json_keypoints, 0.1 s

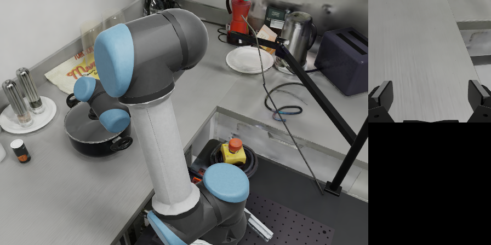R 246 429 172, 74 -21 -64, -17 -98 13, 71. Camera -472 -156 981, 61 36 -71, 51 -86 0
{"arm": {"points": [157.3, 454.0, 249.2, 253.2, 473.3, 166.0, 237.9, 384.0, 177.8]}}

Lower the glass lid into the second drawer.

{"arm": {"points": [70.8, 508.2, 278.5, 158.7, 561.2, 201.1, 166.3, 469.6, 201.7]}}
